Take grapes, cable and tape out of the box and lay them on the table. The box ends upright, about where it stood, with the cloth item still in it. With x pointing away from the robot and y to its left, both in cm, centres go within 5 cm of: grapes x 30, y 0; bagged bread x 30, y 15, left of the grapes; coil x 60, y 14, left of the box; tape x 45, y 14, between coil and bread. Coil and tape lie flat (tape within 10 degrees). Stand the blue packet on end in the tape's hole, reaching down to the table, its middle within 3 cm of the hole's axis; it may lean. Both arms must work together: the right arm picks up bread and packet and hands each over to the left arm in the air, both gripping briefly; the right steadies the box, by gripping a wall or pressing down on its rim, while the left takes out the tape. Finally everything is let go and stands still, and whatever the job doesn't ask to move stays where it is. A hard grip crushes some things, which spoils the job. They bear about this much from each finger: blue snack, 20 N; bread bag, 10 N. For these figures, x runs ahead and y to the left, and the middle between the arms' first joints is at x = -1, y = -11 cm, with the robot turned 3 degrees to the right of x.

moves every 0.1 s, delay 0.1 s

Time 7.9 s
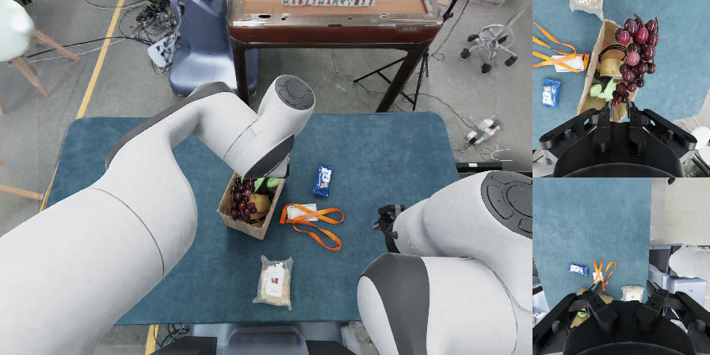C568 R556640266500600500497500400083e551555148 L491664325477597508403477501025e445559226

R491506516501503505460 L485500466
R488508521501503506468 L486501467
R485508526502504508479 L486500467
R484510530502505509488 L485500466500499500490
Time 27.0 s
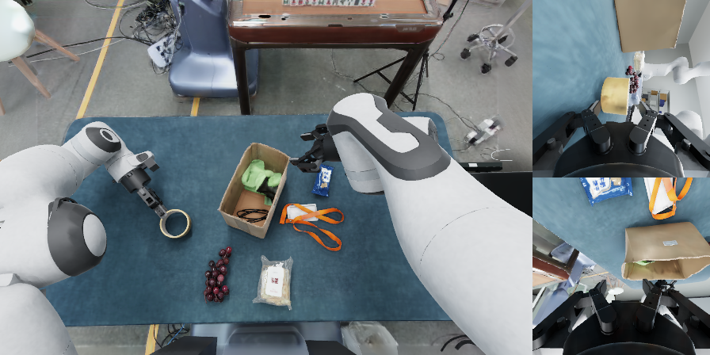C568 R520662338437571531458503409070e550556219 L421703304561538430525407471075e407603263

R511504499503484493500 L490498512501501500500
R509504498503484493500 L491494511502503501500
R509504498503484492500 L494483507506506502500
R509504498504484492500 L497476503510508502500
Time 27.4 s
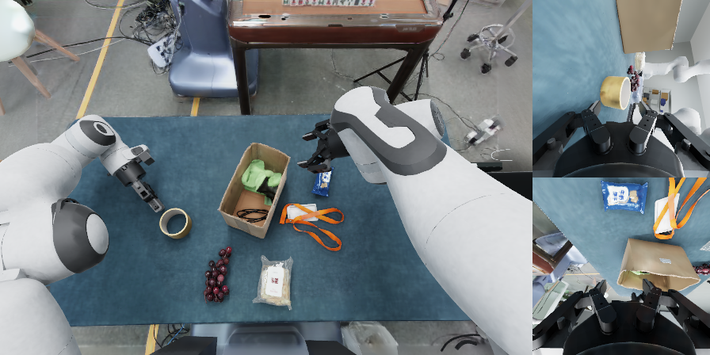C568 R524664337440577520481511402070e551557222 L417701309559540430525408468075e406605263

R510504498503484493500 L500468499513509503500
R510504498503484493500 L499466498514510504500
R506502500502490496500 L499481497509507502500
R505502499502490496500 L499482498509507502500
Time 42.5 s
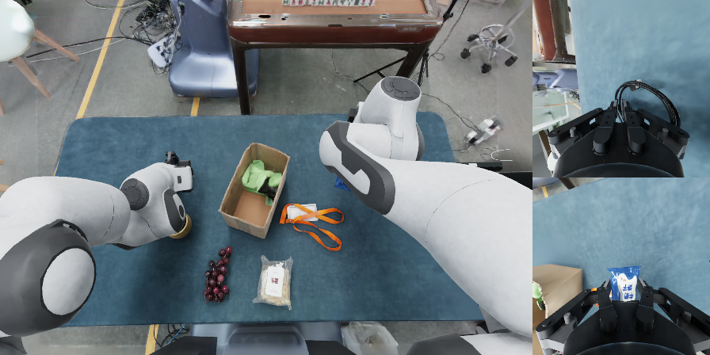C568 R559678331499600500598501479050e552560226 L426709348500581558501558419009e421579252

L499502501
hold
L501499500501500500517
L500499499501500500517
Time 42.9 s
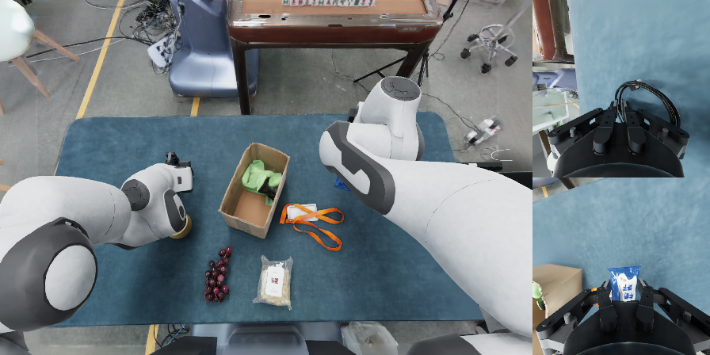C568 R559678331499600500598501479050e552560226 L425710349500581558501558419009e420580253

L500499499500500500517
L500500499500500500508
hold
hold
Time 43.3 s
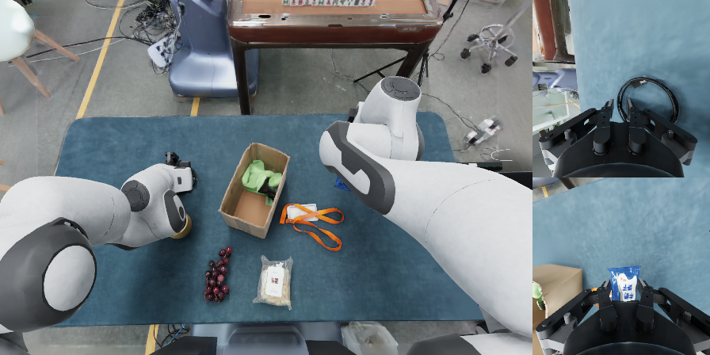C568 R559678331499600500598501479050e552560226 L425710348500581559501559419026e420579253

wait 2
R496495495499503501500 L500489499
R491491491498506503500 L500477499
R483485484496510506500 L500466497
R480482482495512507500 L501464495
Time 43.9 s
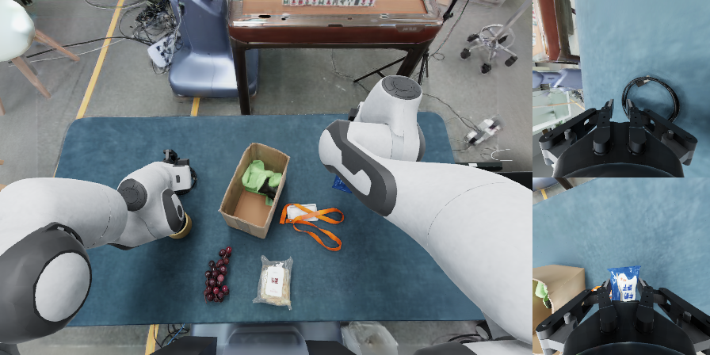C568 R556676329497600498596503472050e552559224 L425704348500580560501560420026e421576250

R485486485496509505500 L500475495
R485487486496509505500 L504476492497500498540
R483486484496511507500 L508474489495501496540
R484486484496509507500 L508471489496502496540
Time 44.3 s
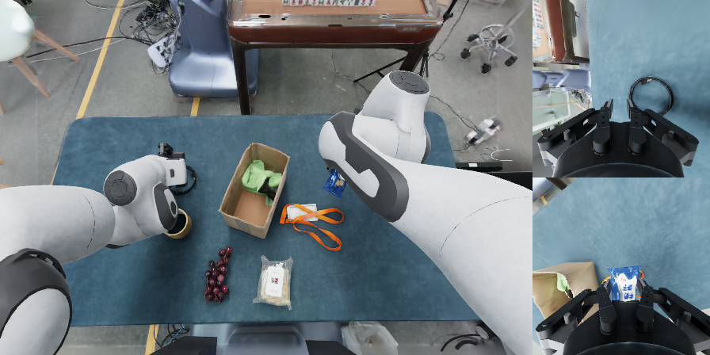C568 R550671323489599494591507459050e552556220 L426694347500581558501558419028e423568242

R485485486497508506500 L510474485494503495533
R484489486496510505500 L514480481492504493524
R482487486496510506500 L518475480491505491515
R489490490498505504500 L509481488495503495505
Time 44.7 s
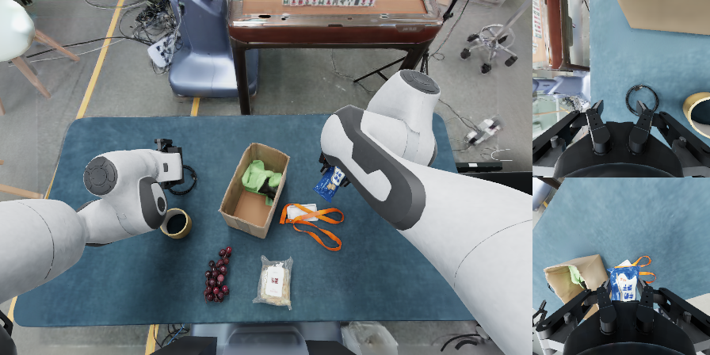C568 R543665317478597490582513444050e552554214 L432682340511586549502550413068e420559229

R489492492498506504500 L509485487495503495500
R485493490496509505500 L517483483494504492500
R479490487495510506500 L519472478492506491500
R487491492498506504500 L508480487495503495500
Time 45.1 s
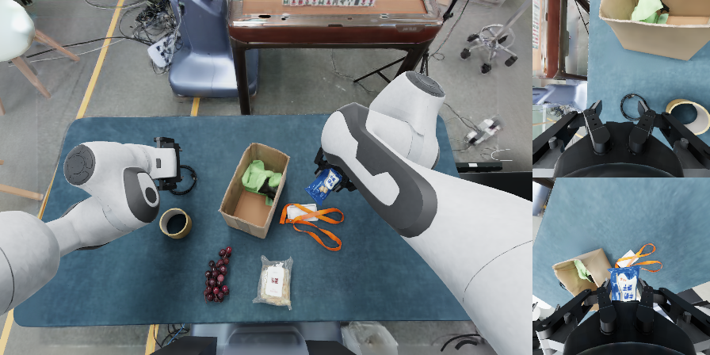C568 R537662313471595489574515434050e552553211 L437674334522589541502542409070e419554219

R487494494498506504500 L513483489495503494500
R483496492497509505500 L516482485493504492500
R478493490496510506500 L517472479491505491500
R486493493498505504500 L511479488495503496500
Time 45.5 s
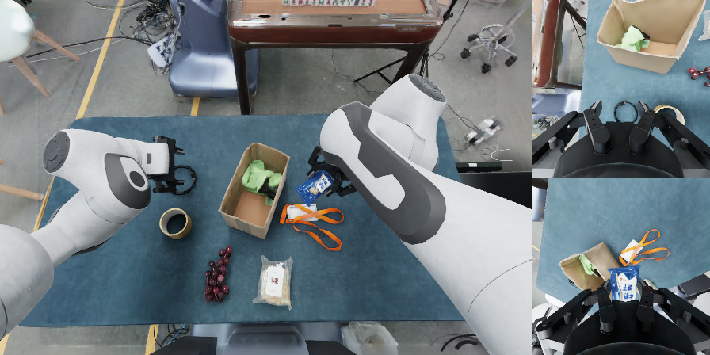C568 R532660311465593489566516427050e552552209 L442668328531589533501534406070e426551211

R486495495498505504500 L512484488495503495500
R482497495497509505500 L513483484493504492500
R475496493496510506500 L517472480492505490500
R484497495498506504500 L511479489496503495500
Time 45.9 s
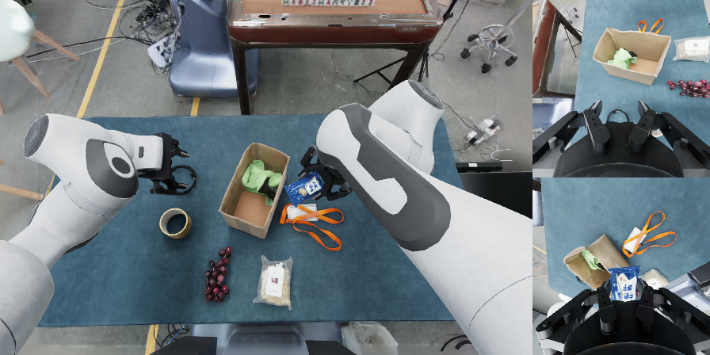C568 R524658308457590489555516418050e552551206 L448658321542589520498523403070e436550204

R485498497498506504500 L512485488495503495500
R481499497497509505500 L514482484493504492500
R473499495496510506500 L518471480492505491500
R482498497498506504500 L511480489496503495500
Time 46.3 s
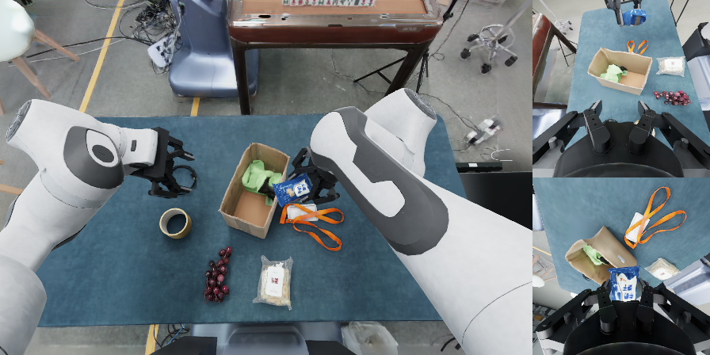C568 R516657307450586491543515411050e551551205 L454650315551586510495515401070e440549200

R484498497498506504500 L513484488495503495500
R480498497497509505500 L515481484493503492500
R474499495497510506500 L517472481492504491500
R468499495496512507500 L514474484493504493500
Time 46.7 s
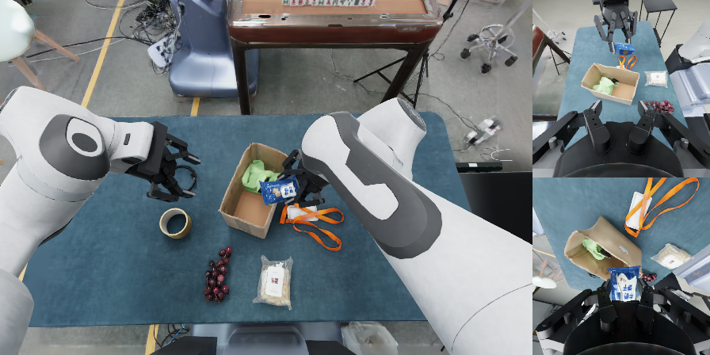C568 R508657306444582493532514406050e550550204 L459641309559581500491506401070e442549198

R466498495495515508500 L514480485494504494500
R477499496497509506500 L508488492497502496500
R476499496498509505500 L503494498
R474497497496512507500
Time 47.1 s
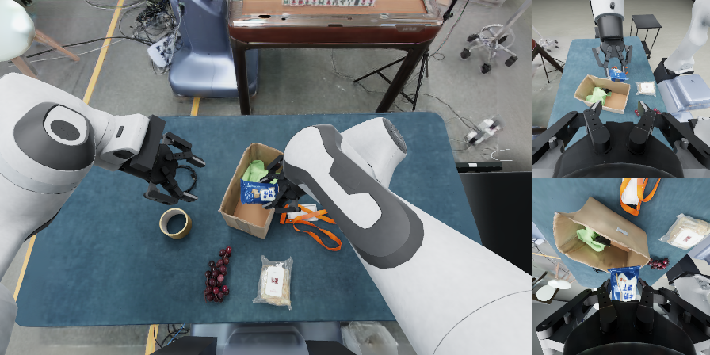C568 R497657304436577498515510402050e549550202 L463635304564577492487500401070e442549197

R476498496497509505500
R480500495498507504500
R485497499498508505500
R484498498498507505500
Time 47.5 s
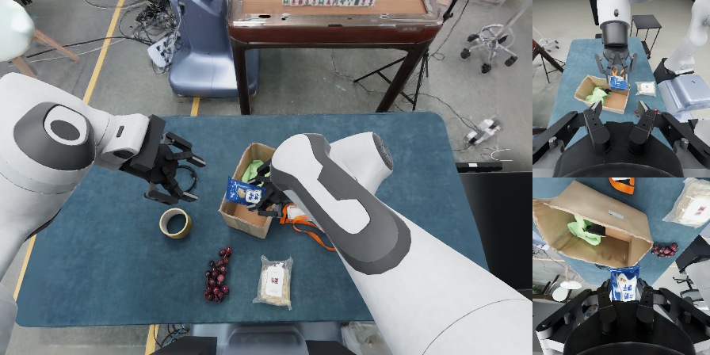C568 R488657303431572504500506400050e548550201 L463635304564577492487500401070e442549197

R485499496498505503500
R488498499499504502500
R491498499499503502500
R492499499499503502500
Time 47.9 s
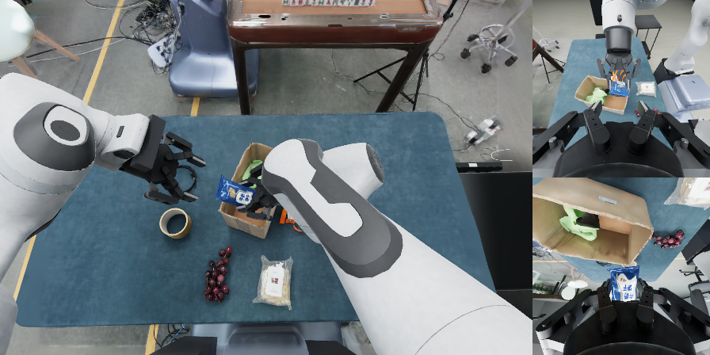C568 R483657302428569507493503400050e547550200 L463634304564577492487500401070e442549197

R492499499499503502500
R492499499500504502500
R491499498499503502500
R494499499
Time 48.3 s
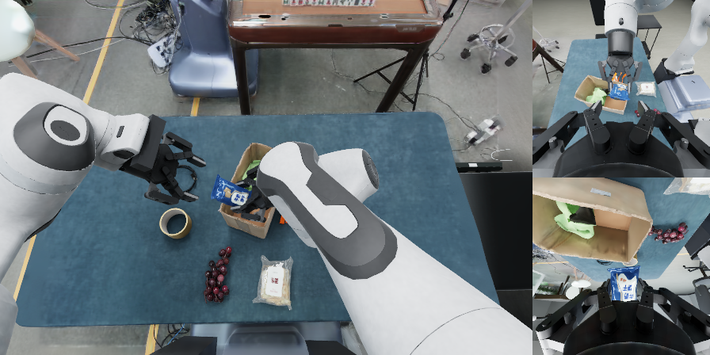C568 R480657302427568509489501401050e546550200 L463634304564577492487500401070e442549197

R498498500
R500498501
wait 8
L505506499
L510512499
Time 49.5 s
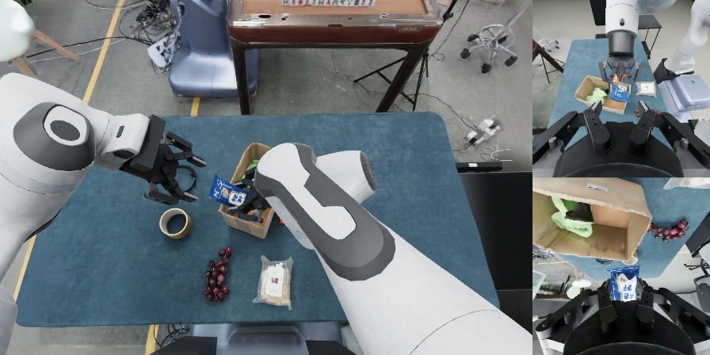C568 R479656302426567509488500401050e546550200 L463634304564577492487500401070e442549197

L514518499
L515519500
L513518500
L512515501
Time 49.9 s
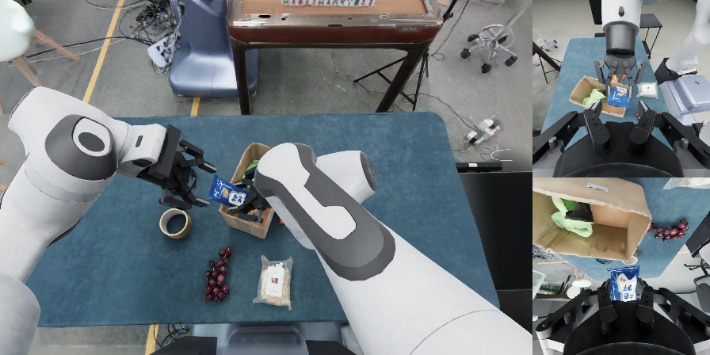C568 R479656302426567509488500401050e546550200 L469641303564577492487500401070e443549197

L510512501
L505506501
L504505501
L504505501
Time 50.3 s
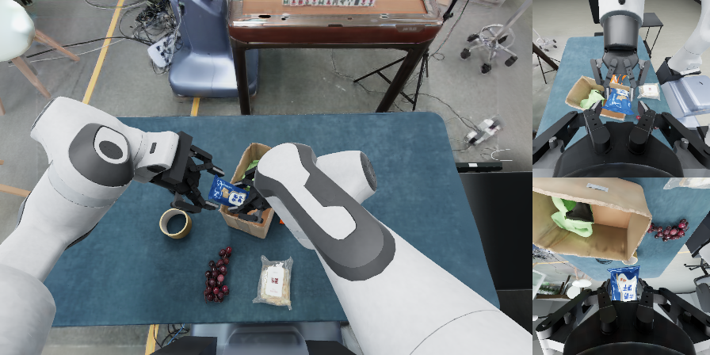C568 R479656302426567509488500401050e546550200 L472645302564577492487500401070e442549198

L506507501
L506508501
L504506501
L502503501
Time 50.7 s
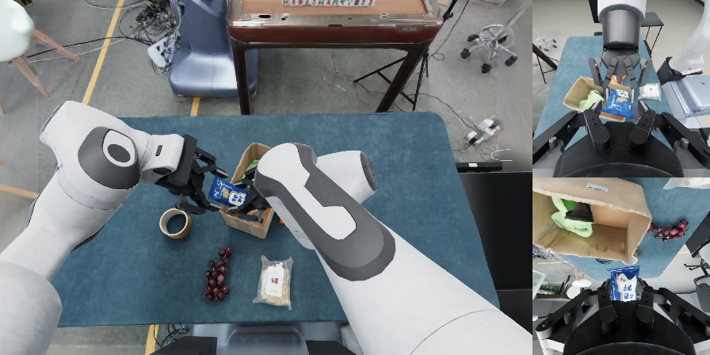C568 R479656302426567509488500401050e546550200 L474647302564577492487500401070e442549198

L501501501
L500499502500500500480
L499498502500500500480
L498498501500500500483
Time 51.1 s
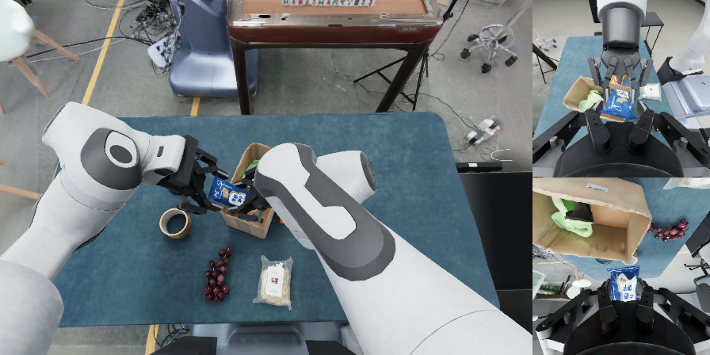C568 R479656302426567509488500401050e546550200 L474648302564577492487500401062e441549198

L498498501499500500492
L498499500
hold
hold
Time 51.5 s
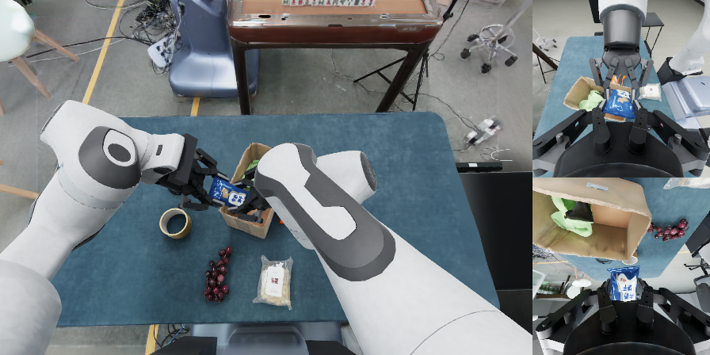C568 R478656302426567509488500401050e546550200 L474647303564576492488500401050e441549199

hold
R501500500500500500535
R501500500500500500535
R502499500500500500532
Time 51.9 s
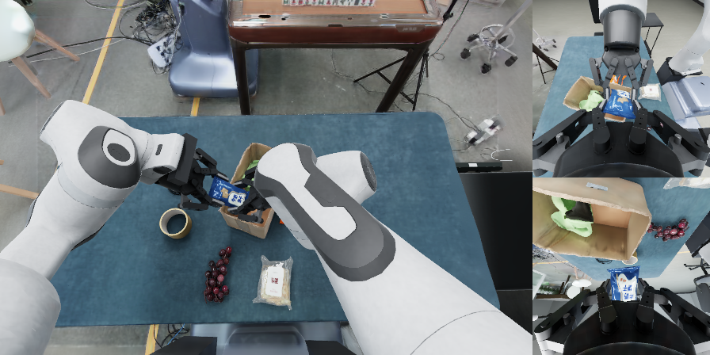C568 R479656302426567510487500401058e546550200 L474647303564577492487500401050e441549199

R501499500500500500523
R508492498500500500513
R516485497
R524477495 L497499500501500501500
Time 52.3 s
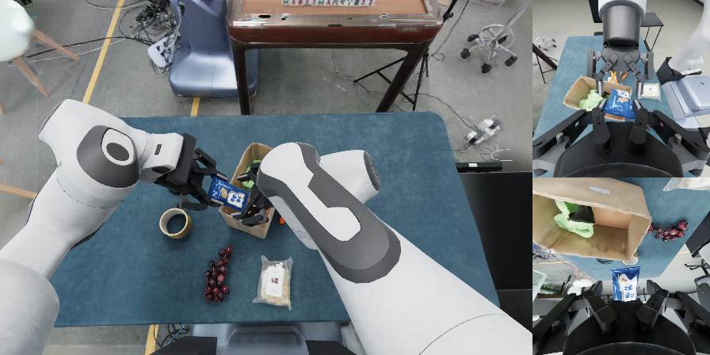C568 R481655302426567510487501401085e547549198 L474647303564577491487500401050e441549199

R527476495 L493498500501500502500
R526478495 L491498500501500503500
R524484490502493497500 L484496499500500505500
R523488485505487494500 L478495499500500506500
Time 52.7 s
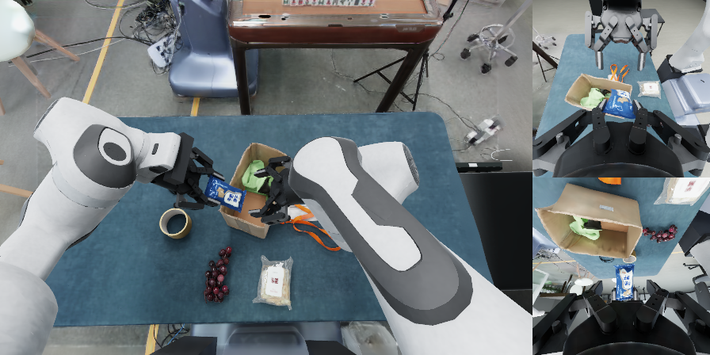C568 R492645300427567509489502401085e550548190 L471647303561579492487500401050e442549198

R516498484505485492500 L472493498501500508500
R510505485506485492500 L472494498501500509500
R505511485506484492500 L472497497501500510500
R505510485506484493500 L473498497501500509500
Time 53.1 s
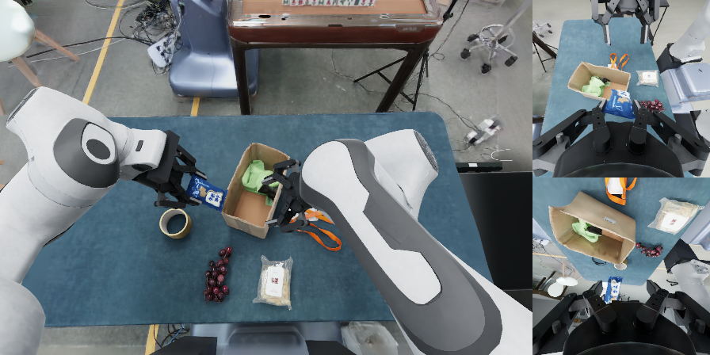C568 R498644294433574501508509401085e552548186 L461645303553584493487500401050e444550196

R506507485506484493500 L474501497501500509500
R506507485506485493500 L476503497501500510500
R505508485506485492500 L479506497501500510500
R505508485506484492500 L480508497501500510500
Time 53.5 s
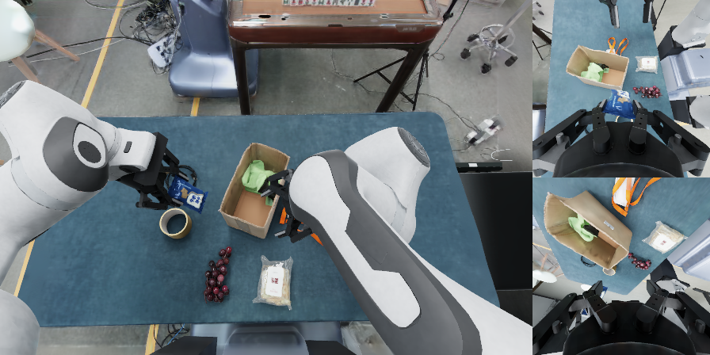C568 R500648287443582493535516408085e552548184 L450645302540592495487500401050e447550193

R506508485506484492500 L480510497501500510500
R506508485506485493500 L481511497502500511500
R506508485506485493500 L482510497502500510500
R506508485506484492500 L482510496501500510500
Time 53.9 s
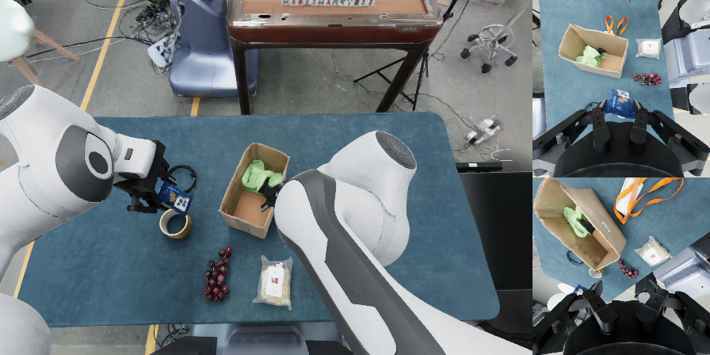C568 R503652281455588488557519420085e551548181 L442649301526596497487500401050e449551192

R506508486506484492500 L481511497501500510500
R506509486506485492500 L481512497501500510500
R506509486507485493500 L482516497501500510500
R505508486507485492500 L482520496501500510500
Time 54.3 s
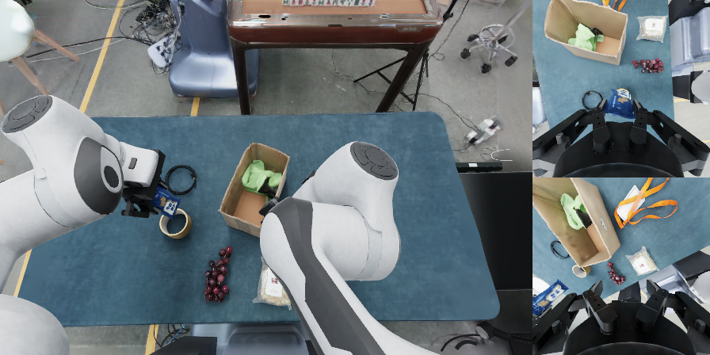C568 R506655275469594487576517438085e551548177 L435653300513599498487500401050e452551191

R505512485507485493500 L485523498502499508500
R504516485506484492500 L489524498501499506500
R502526484506486493500 L493521499501500504500
R499530485506487494500 L494519500500500503500
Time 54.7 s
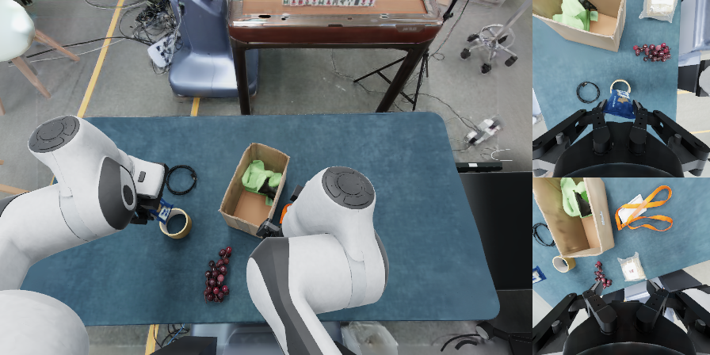C568 R508660270480597489589513456085e552548172 L430661299503600500488500401050e453552192

R499527488504490496500 L495514500
R499528490503492496500 L497514500
R497529492503492496500 L498514501
R495536489504492496500 L498516500501500501500
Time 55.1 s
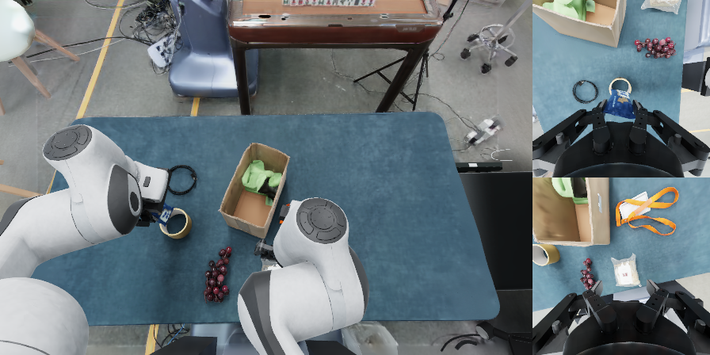C568 R508673264490599493596507473085e550548174 L428668299501600499487500401050e449551196

R496522493503495498500 L498510500
R497519495502496499500 L499509500
R497518495502495498500 L499510500
R497525493502495497500 L499512500
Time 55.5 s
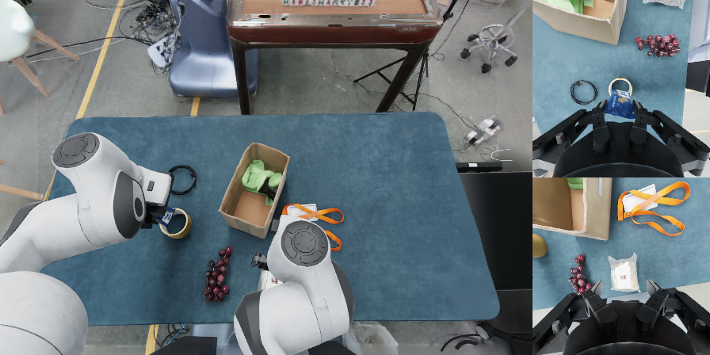C568 R507683261494600496598505481085e548548178 L428673299501600500487500401050e447550198

R497521494502496498500 L498510500
R498513497502497499500 L499506500
R498510497502497499500 L499506500
R498510496501498499500 L498506499
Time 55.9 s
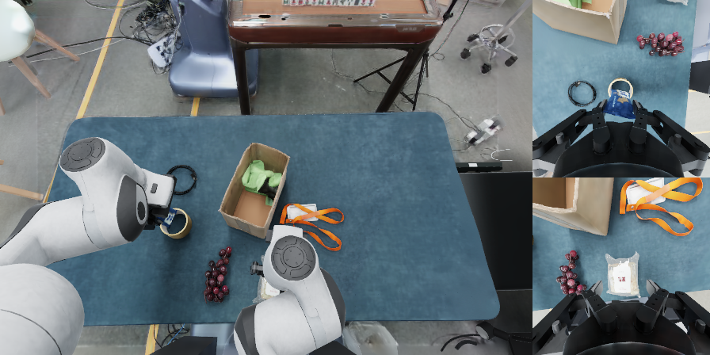C568 R506690258497600498599502486085e546548184 L428676299501600500487500401050e444550201

R497509497501498499500 L498505500
R497507499 L499504500
R498507498501498499500 L499504500
R499507498 L499505499
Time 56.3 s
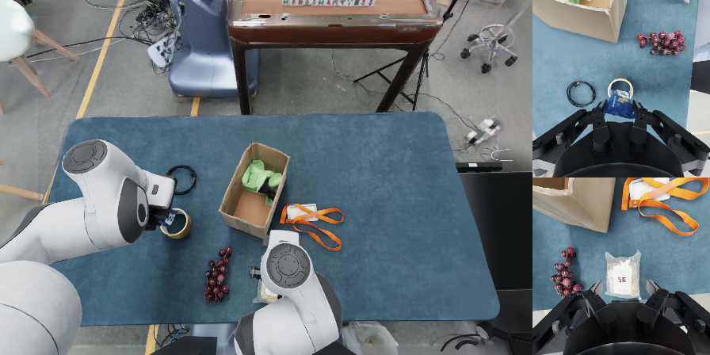C568 R506694257499600499599501489085e545548187 L428678299501600500487500401050e442550202

R499507499 L499504499
R499504500 L499502500
hold
hold
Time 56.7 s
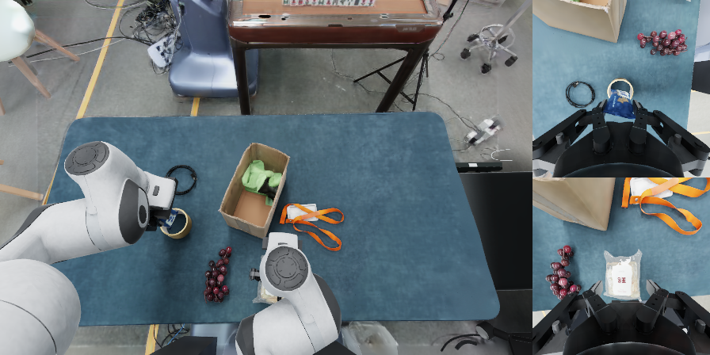C568 R506696256499600499599501490085e544548189 L428679299501600500487500401050e441550202

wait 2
R498509499501498499500 L499507500
R497519498 L500514500
R497525498 L501520500500500502500
R499524500 L501521500500500504500
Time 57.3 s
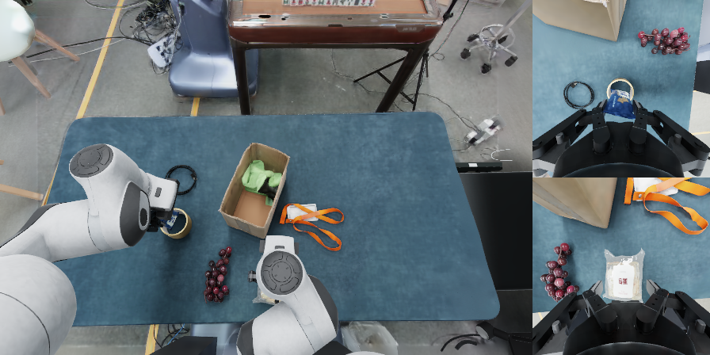C568 R505699256500600500600500492085e543549192 L428681299500600500487500401050e439550204

R500519502 L503520500500500505500
R500519501 L504520500501500506500
R501518501 L503517500501500507500
R503517501 L503514499501500508500
